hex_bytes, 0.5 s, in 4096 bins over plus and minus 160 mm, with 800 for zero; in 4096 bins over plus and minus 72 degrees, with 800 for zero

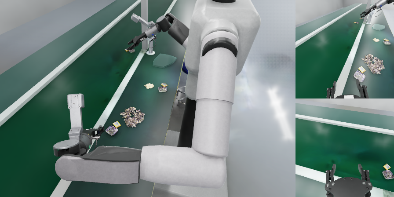R -120 523 1082, -82 57 2, 2 -1 100, 70. L -223 562 438, -12 60 79, 99 0 15, 63. Camera 663, 0 67 74, 100 0 0

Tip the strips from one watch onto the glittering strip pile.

8008008008008008000007F18438067A980783B1B2
